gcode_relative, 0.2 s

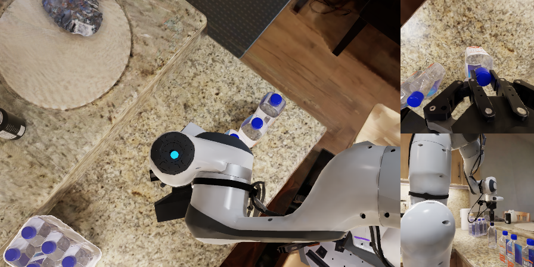R 516 194 197, 0 0 -100, 74 67 0, 29. Camera 425 246 1150, 11 -17 -98, -85 -53 0

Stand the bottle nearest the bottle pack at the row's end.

G91 G1 X-0.4 Y-0.3 Z0.2 A0.0 B0.0 C0.0 S0.2
